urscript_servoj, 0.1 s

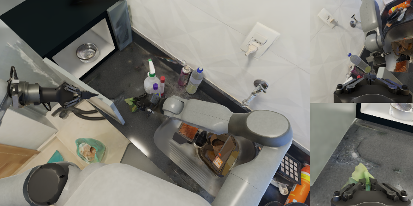R joints -145 -73 83 97 80 -4 -5, 419 224 55, 8 77 -63, 99 0 13, 10. L joints 144 -35 -136 -129 -52 -8 65, 288 269 362, 51 -73 -45, -77 -14 -63, 0. Camera 123 -26 935, 34 14 -93, 37 -93 0
servoj([-2.5333, -1.2786, 1.4483, 1.6910, 1.4028, -0.0626, -0.0801]) # right
rq_move(225) # right
servoj([2.5172, -0.6037, -2.3664, -2.2536, -0.9128, -0.1371, 1.1331]) # left
rq_move(255) # left

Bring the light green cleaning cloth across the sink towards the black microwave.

servoj([-2.5547, -1.2891, 1.4341, 1.6875, 1.3999, -0.0709, -0.0819]) # right
rq_move(255) # right
